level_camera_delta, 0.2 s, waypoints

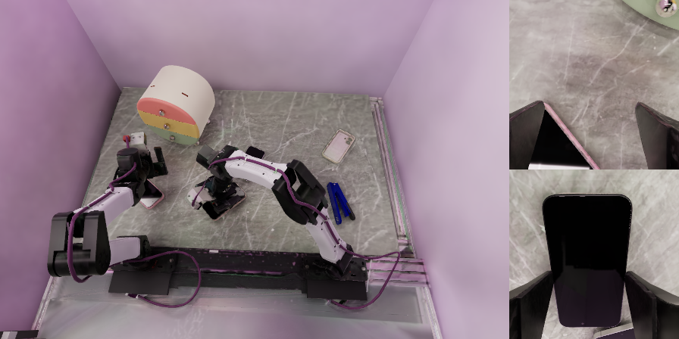R -105 936 379, -29 92 -25, -66 0 75, 72. L -369 905 501, -11 55 83, 99 -3 15, 89. Camera 974, 1 88 47, 100 -1 0

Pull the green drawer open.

R501504501501501499485 L527484541525540501501
